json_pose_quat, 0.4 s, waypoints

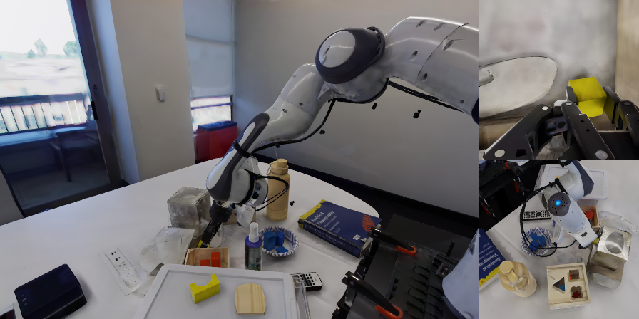R 659 106 34, 22 37 -90, -47 85 24, 34. Camera 153 514 590, 61 -71 -36, -76 -65 -1
{"arm": {"position": [0.659, 0.106, 0.034], "rotation": [0.151, -0.223, 0.950, 0.160], "gripper": 0.034}}

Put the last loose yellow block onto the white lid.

{"arm": {"position": [0.638, 0.116, 0.170], "rotation": [0.151, -0.221, 0.950, 0.158], "gripper": 0.000}}
